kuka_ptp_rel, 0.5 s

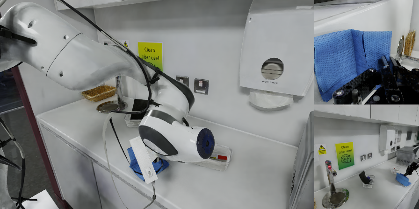R joints -12 5 -26 -129 52 91 -54, 437 -87 113, 15 85 -51, 6 51 86, 9. Camera 56 -537 539, 66 63 -40, 68 -73 -3

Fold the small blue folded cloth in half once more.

PTP_REL {A1 -3.92, A2 9.82, A3 -0.80, A4 6.10, A5 -0.85, A6 -0.90, A7 -5.86}
GRIP(0.0)
